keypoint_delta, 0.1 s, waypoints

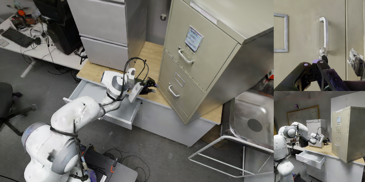R 112 840 555, 89 45 8, -43 88 -22, 36. Camera 1102, -1 84 54, 100 1 0

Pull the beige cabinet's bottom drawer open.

R527497504504494494500502490
